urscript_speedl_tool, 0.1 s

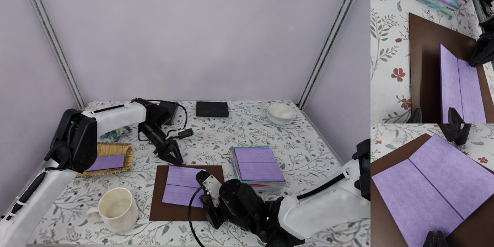R 48 562 305, -57 57 59, 71 -1 70, 0. L -28 543 436, 66 57 -49, -11 -57 -82, 26. Camera 578, -1 64 77, 100 1 0

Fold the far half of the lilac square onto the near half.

speedl(in_tool([0.003, -0.001, 0.006, 0.01, 0.05, 0.01]), a=5) # right
rq_move(255) # right
speedl(in_tool([-0.040, 0.015, 0.026, -0.16, 0.00, -0.16]), a=5) # left
rq_move(178) # left
